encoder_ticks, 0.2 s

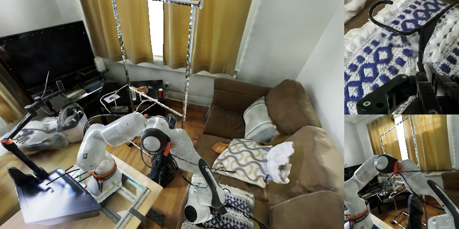R joints -50 59 -25 -100 115 137 52, 244 -636 202, 56 -33 -76, -56 -83 -5, 6. Camera -196 -585 1303, 62 40 -68, 54 -84 0
1479,2722,1761,907,3355,3609,2639,6

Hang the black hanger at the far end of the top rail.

1496,2690,1752,867,3333,3607,2646,0
